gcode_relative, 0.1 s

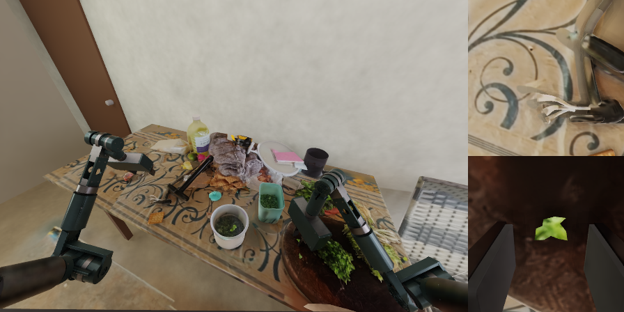R 414 -260 64, 0 0 -100, -97 -25 0, 33. L 652 407 179, 47 -3 -88, -7 -100 0, 80. Base. Camera 100 -2 673, 81 -1 -58, 0 -100 2

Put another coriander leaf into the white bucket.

T1 G91 G1 X0.5 Y0.5 Z0.1 A0.0 B-0.2 C0.0 S32.8
